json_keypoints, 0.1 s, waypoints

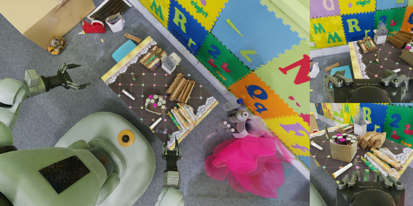R 365 -178 84, 65 52 -56, 64 -77 2, 39. L 301 332 193, 78 -20 -59, -27 -96 -3, 102. Camera 324 -96 977, 13 11 -99, 68 -73 0
{"right": {"points": [287.7, -240.5, 150.9, 346.2, -154.9, 83.5, 384.2, -200.3, 84.8]}, "left": {"points": [207.4, 356.4, 263.5, 284.8, 273.6, 191.0, 317.9, 390.8, 194.9]}}

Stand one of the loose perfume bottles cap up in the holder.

{"right": {"points": [290.8, -237.0, 145.7, 349.8, -152.5, 77.8, 386.4, -197.3, 78.5]}}
